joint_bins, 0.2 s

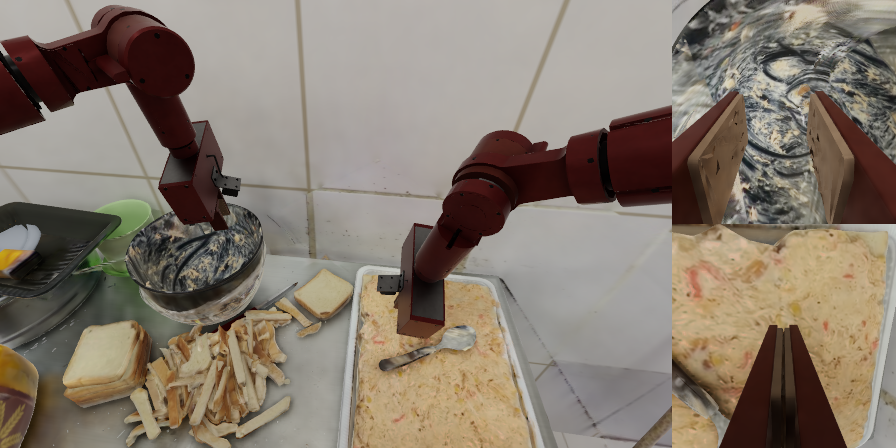R joints 53 108 -57 -68 141 41 -25, 592 -115 112, 29 7 -96, 95 -16 27, 0. L joints -44 86 11 -52 -108 86 36, 692 196 217, 16 -7 -98, -98 -12 -16, 25. Base. Camera 272 -2 570, 75 0 -66, 0 -100 0

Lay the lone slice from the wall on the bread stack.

111 141 137 160 117 145 137 0 129 141 126 128 140 104 150 46 128 128 128
